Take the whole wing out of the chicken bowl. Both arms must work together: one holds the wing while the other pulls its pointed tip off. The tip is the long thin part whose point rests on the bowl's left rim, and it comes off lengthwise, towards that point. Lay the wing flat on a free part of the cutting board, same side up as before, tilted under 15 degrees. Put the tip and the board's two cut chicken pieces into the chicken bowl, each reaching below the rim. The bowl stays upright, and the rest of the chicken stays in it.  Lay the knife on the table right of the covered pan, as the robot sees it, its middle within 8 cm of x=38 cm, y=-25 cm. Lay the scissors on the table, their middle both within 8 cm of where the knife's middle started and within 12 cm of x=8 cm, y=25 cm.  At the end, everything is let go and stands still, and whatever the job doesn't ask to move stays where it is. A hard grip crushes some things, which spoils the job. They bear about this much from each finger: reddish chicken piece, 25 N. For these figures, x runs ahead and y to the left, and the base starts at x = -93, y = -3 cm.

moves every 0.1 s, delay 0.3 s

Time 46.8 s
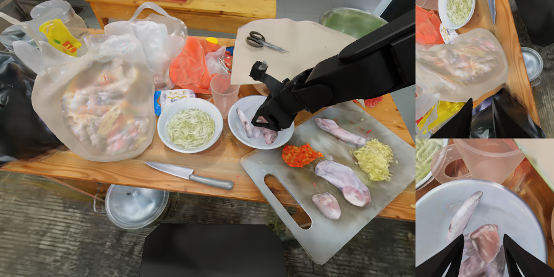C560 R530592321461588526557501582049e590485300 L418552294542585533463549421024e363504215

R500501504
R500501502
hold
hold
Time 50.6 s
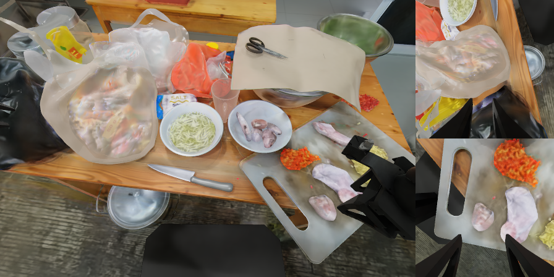C560 R566590270483597516571500571053e546488309 L419563296541584535464550421024e366509216

R497492487496502502500 L502497494
R498490495 L502500492
R499491495 L502499493
R499499493498503500500 L501499496
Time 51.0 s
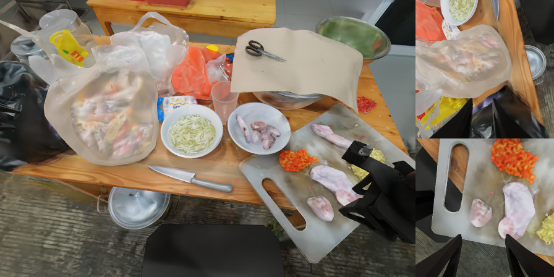C560 R566589269485598516571499571053e545488310 L418561296541584535464551422024e364505216

R499503497 L501500498
R495507495e527500502 L501501498
R494507497e535496501 L501501498
R492505498500504505500 L501501498
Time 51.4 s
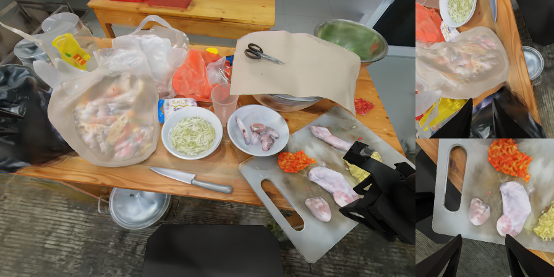C560 R567587268486598518573498568054e547487311 L419561296542585533463549421024e364503218

R494505499500501503500 L501501498
R496507498e527501500
R497504500e535495498
R493500500500504504500
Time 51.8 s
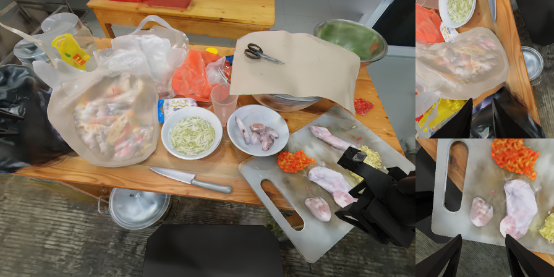C560 R566590267486598517573499569054e554488311 L419561296542585533463549421024e364503217

R495498501
R495497501
R496497501
R496497501
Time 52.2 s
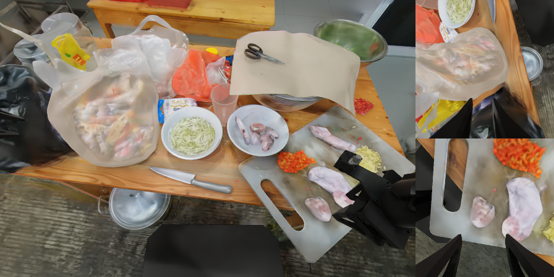C560 R566592267486598516573499569054e561489311 L419561296542585533463549421024e364503217

R498497500
R499498500
hold
hold
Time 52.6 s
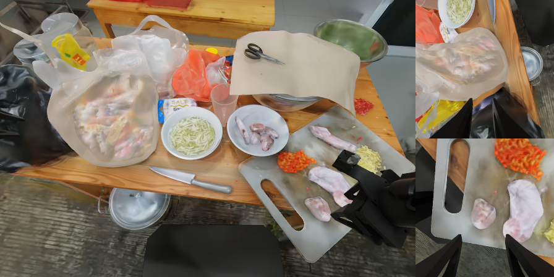C560 R565592267486598516573499569054e561489311 L419561296542585533463549421024e364503217

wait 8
R498509500500500501506
R497519501500500501506
R496529500499499500505e526531504
R496532503e533530502
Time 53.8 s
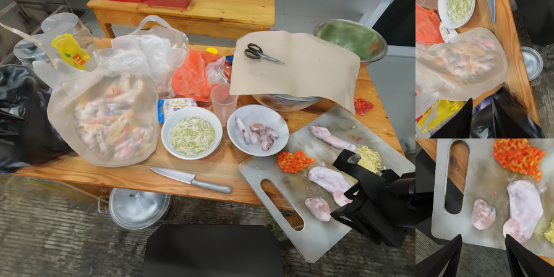C560 R565592268485597517573499568055e563490311 L419561296542585533463549421024e364503217

R492525504500502503500
R496520503
R497515504e520514498
R498513502e526513496
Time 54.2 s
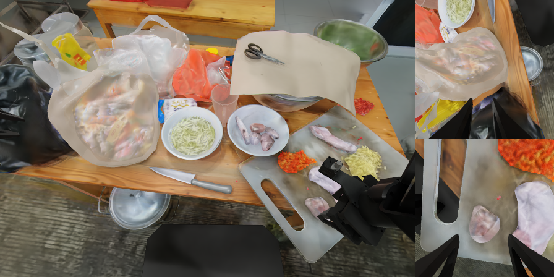C560 R564602268485598516574500568060e571499312 L419561296542585533463549421024e364503217

R498507500500502502495
R499504499500500501495
R499502499500499500493
R500502499500499500493
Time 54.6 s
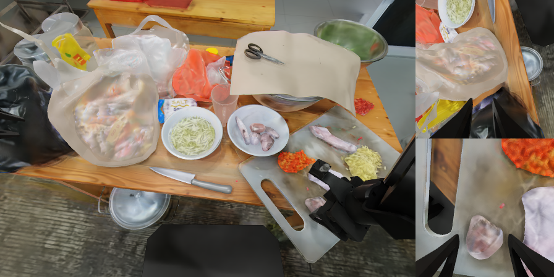C560 R563607269485598516573500568059e577503311 L419561296542585533463549421024e364503217

R500502499500499500493
R500502498500499500493
R500501499500500500493
R500500500500500500493
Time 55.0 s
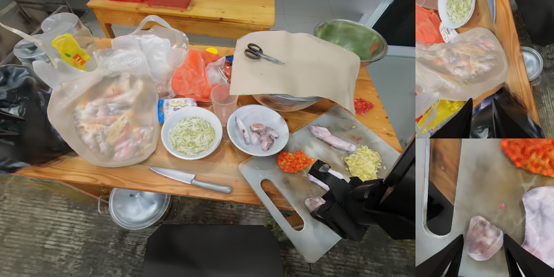C560 R563608269485597517573500568048e578504311 L419561296542585533463549421024e364503217

R500500500500500500493
R500499500500500500493
R500499500500500500493
R500499500500500500495
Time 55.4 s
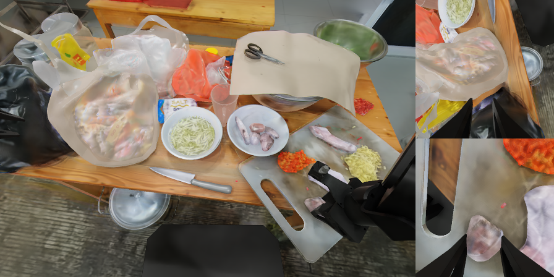C560 R563608269485597516573500568038e578505311 L419561296542585533463549421024e364503217

R500499500500500500495
R500491500500500500506
R499483500
R500476501e518473491
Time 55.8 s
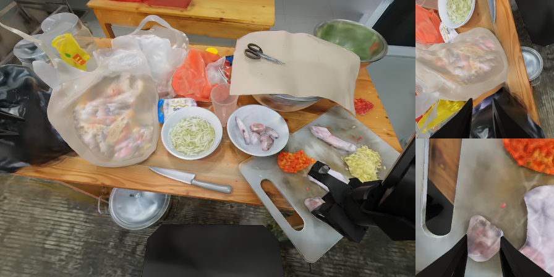C560 R563608269485597516573500568036e578505311 L419561296542585533463549421024e364503217

R500473498e523471489
R498481496
R496489497
R497494497
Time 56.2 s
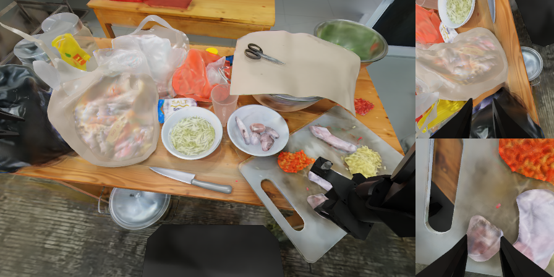C560 R564604270486598517573499569036e580500310 L419561295542585533463549421024e364503217

R498495497
R498495497
R499496499
R499496500
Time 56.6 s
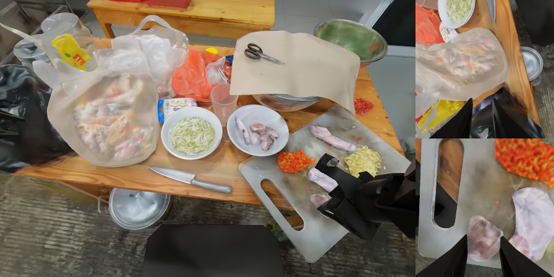C560 R563601270485597517573499568036e584497308 L419561296542585533463549421024e364503217

R500497500
hold
hold
hold
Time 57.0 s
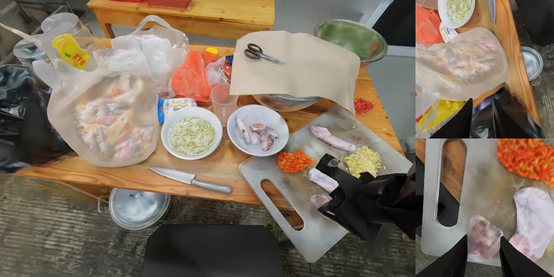C560 R563601269485597517573500568036e584496308 L419561296542585533463549421024e364503217

R500486501500499501500
R499473502501497502500
R496473512502497500500
R490481516501498500500e501465488
R484490525502497500500e501475491
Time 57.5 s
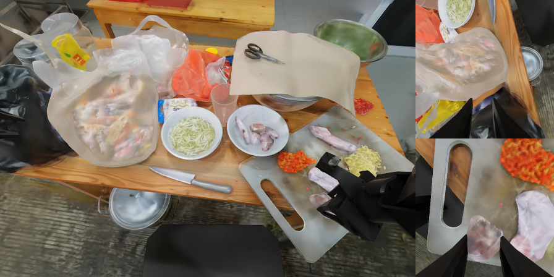C560 R562597270482597517572501569036e584493307 L419561296542585533463549421024e364503217

R478495532504497502500
R480499536504498502500
R481499536503498501500
R481498539505498500500e497490497
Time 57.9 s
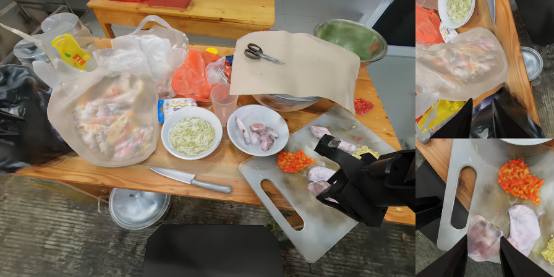C560 R557590275480597516569502572036e583479303 L419561296542585533463549421024e364503217

R480498538505498500500e502495497
R477498536504498502500
R480499535503499502500
R481499537504498501500e500499500
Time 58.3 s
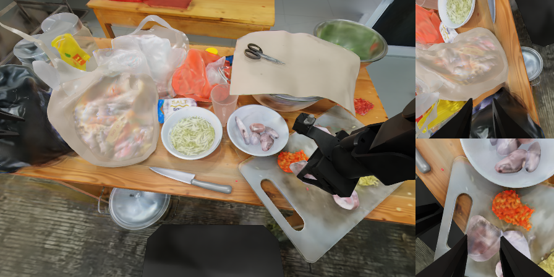C560 R549590286479596517567501574036e582475302 L419561296542585533463549421024e364503217

R479498539504498500500e501501501
R477498537503499502500
R479501534502499502500
R483508531
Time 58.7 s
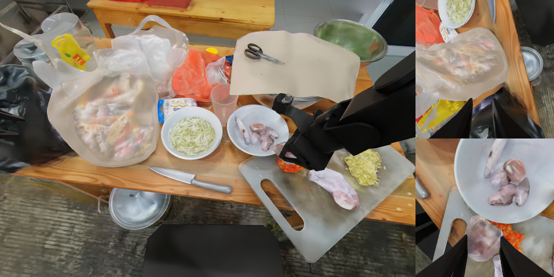C560 R542589298476595519565501576036e582474301 L419561295542585533463549421024e364503217

R483514526502498500500e495520511
R488514516e501521510
R494515509
R500515506
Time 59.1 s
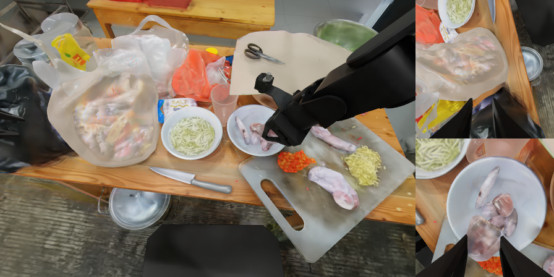C560 R535588309473594521564501577036e581474301 L419561295542585533463549421024e364503217

R501516504
R501514502
R501512503
R501512502
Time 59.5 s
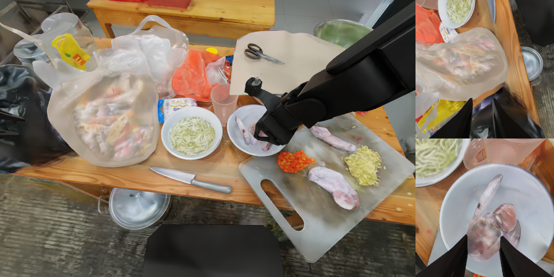C560 R532594312473594521562501578036e581481305 L419561295542585533463549421024e364503217

R501512501
R501512501
R501511502
R501509501500500498516
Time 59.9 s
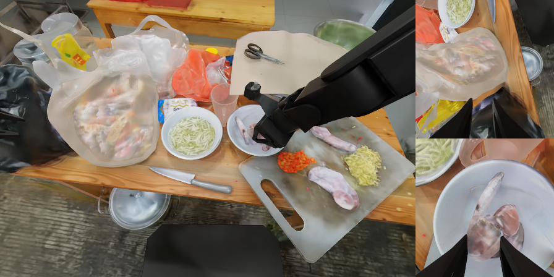C560 R532597312472594521563501578036e581485306 L419561295542585533463549421024e364503217

R501506501500500498516
R500505500500499499510
R501505500
R501505499
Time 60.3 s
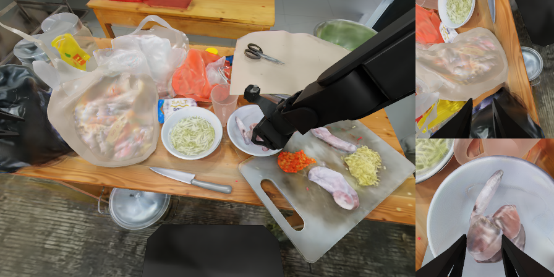C560 R532599313472594522563501577046e580486307 L419561295542585533463549421024e364503217

R502506499
R501504499
R501502500
hold
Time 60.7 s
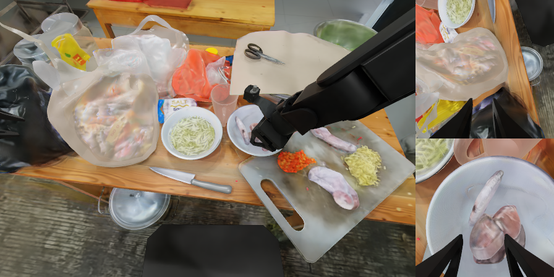C560 R532600313472594522563500578051e580487307 L419561295542585533463549421024e364503217

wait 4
R504486497
R507472495
R514462493
R520461492
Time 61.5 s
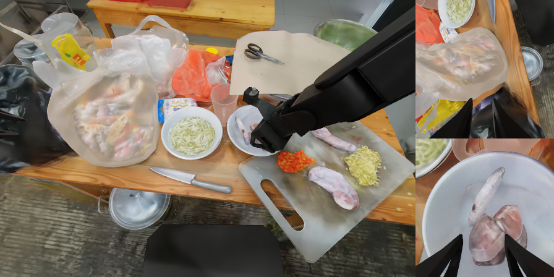C560 R532601312473594522563500578051e580486307 L419561295542585533463549421024e364503217

R530474491
R533482494
R538490496500503501500e540491477
R537492498500503501500e541494475
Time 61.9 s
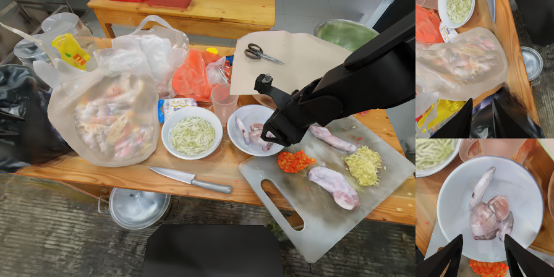C560 R537590311473594522562499579051e585477301 L419561295542585533463549421024e364503217

R537493498500504501500
R537493501501503501500
R538492502501503501500
R540493506502504501500
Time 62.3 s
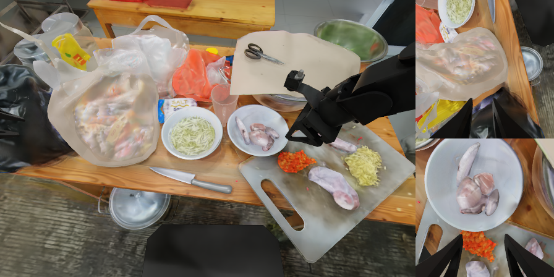C560 R551587309473594521562500579051e598473293 L419561295542585533463549421024e364503217

R539493506502503501500
R540494506502504500500
R540494506502504500500e531500469
R539493505502503501500e531501468
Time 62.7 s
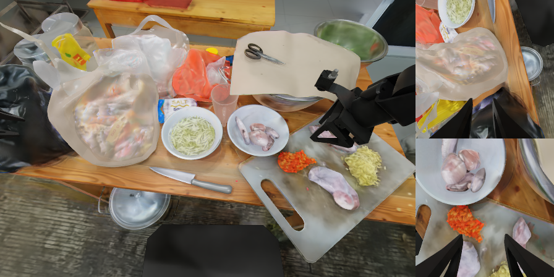C560 R564586308472594521562501579051e608471284 L419561295542585533463549421024e364503217

R538493506503504502500
R537494506503503500500
R525495506502503501500
R518502506502503501500
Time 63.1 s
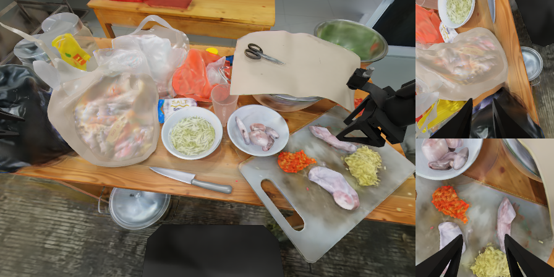C560 R579585308471593521563502578051e617471274 L419561295542585533463549421024e364503217

R514507506
R514510504
R510508501
R504506502e507509498
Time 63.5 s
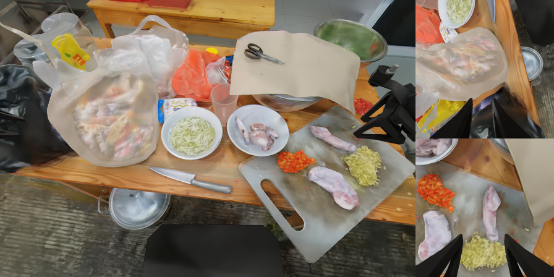C560 R588585310472593524563500577051e621471269 L419561295542585533463549421024e364503217

R499507502e506509499
R496507502
R496504504
R496503505
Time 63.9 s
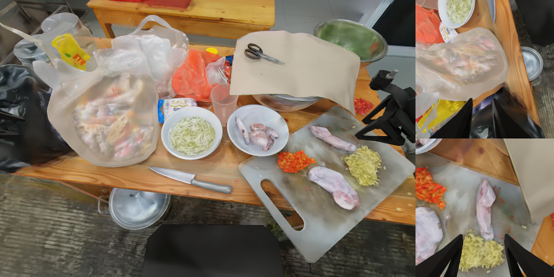C560 R591589310473593523564500577051e622474271 L419561295542585533463549421024e364503217

R496503505
R496502504
R497499504
R497497504
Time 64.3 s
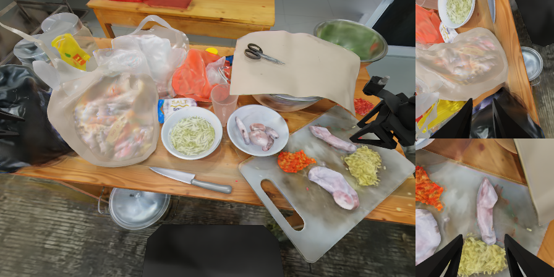C560 R590592310472593523565501576051e622477272 L419561295542585533463549421024e364503217

R497496505
R497496504
R497496503
R497496503
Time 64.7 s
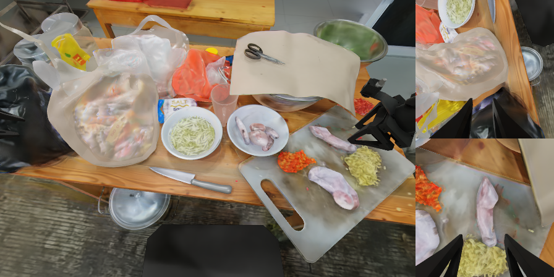C560 R590593310472593523565501576051e622478273 L419561295542585533463549421024e364503217

R498497502
R498498501
R499498501
hold
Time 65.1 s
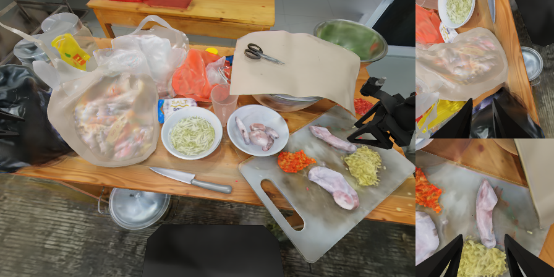C560 R590593311472593523565500576051e622478273 L419561295542585533463549421024e364503217

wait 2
R497509502
R495519503500501500500
R495528503
R493527506
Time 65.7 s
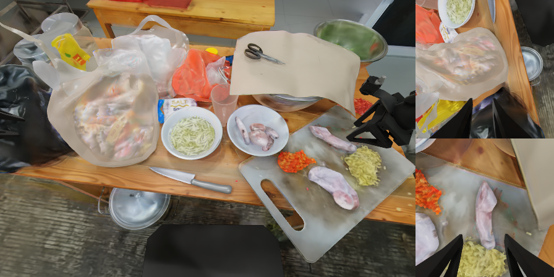C560 R589593312471593525565500576051e622479274 L419561295542585533463549421024e364503217

R493521508
R495516506
R497511506
R497509505
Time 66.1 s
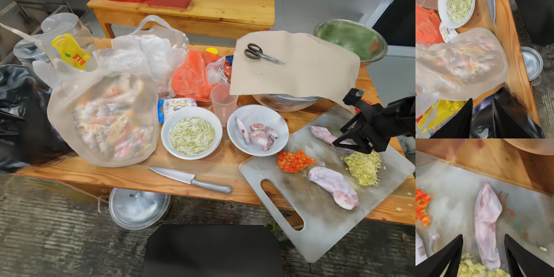C560 R586603313471593524565500576051e620486281 L419561295542585533463549421024e364503217

R498504504500501500495
R499501503500501500495
R500499503500500500492
R500499501500500500492
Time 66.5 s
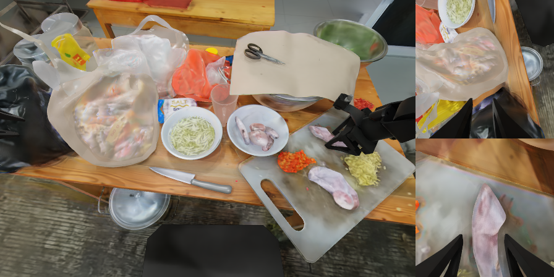C560 R585608314471593524566500575050e618491285 L419561295542585533463549421024e364503217

R500499501500500499492
R500499501500500499492
R499499500499500500492
R499499499499500500492
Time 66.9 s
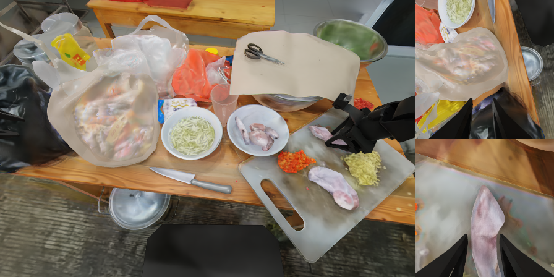C560 R585608315471592525566500575038e618491285 L419561295542585533463549421024e364503217

R500499500500500500492
R501499500500500500492
R501500500500500500492
R501499500500500499492
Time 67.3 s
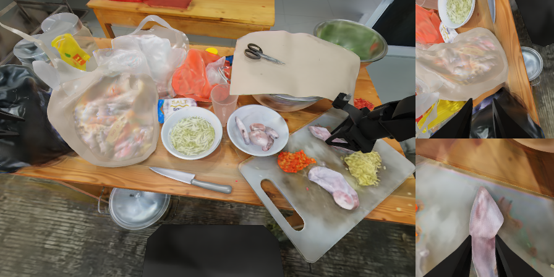C560 R585608315471593525566500575025e618491285 L419561295542585533463549421024e364503217

R501499500500500500495
R500499500500500500506
R501491500
R500483500
